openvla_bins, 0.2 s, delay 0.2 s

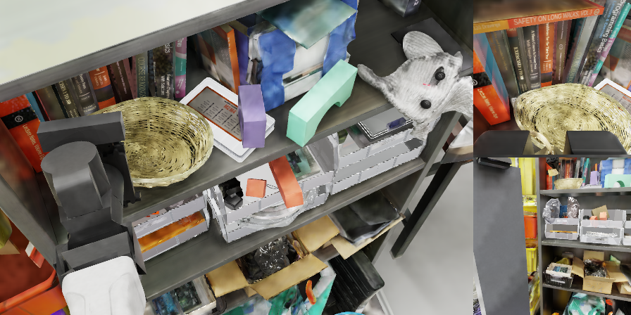R -181 18 733, -16 -54 82, 98 -15 10, 5. Camera 1134, 0 -53 -85

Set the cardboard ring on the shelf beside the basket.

124 138 138 115 132 131 0
